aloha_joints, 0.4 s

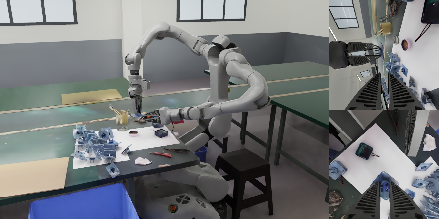R joints 39 -23 -140 -89 40 6 55, 522 -72 172, -1 14 -99, 71 70 10, 26. L joints 76 81 47 -133 41 8 4, 504 42 176, 67 -70 -25, -5 30 -95, 18. Camera 965 1620 827, -32 -88 -34, -94 35 0
[1.321, 1.421, 0.813, -2.320, 0.714, 0.138, 0.077, 0.15, 0.684, -0.403, -2.448, -1.554, 0.700, 0.101, 0.964, 0.21]

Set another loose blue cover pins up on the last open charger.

[1.297, 1.383, 0.743, -2.383, 0.682, 0.230, -0.237, 0.15, 0.687, -0.408, -2.469, -1.684, 0.609, 0.109, 0.926, 0.16]
